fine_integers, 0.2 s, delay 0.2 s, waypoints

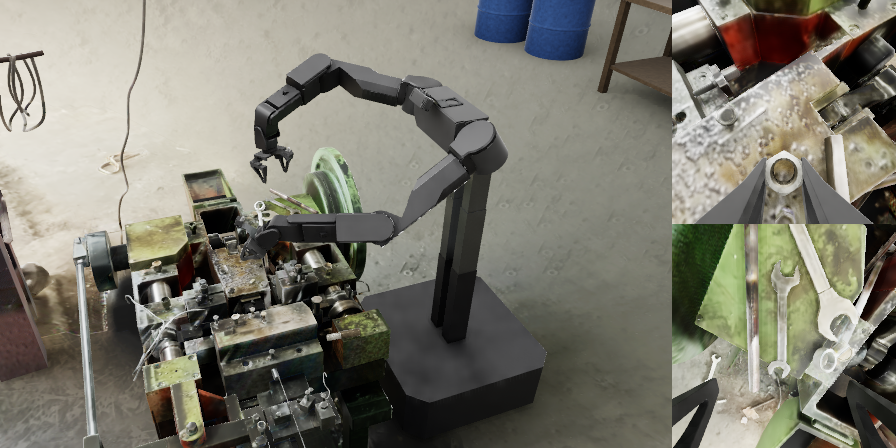R 504 -285 124, -8 15 -99, 86 52 0, 99. L 674 -9 12, 58 -37 -72, -52 -85 2, 26. Camera 871 1506 1155, -26 -78 -56, -95 32 0
50396,-28534,12356,-14724,-26044,-1299,9948,67374,-902,1190,26289,-7342,10414,2589

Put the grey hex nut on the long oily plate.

50405,-28589,12343,-14733,-25976,-1306,9989,66637,-250,-688,26626,-7499,9997,0
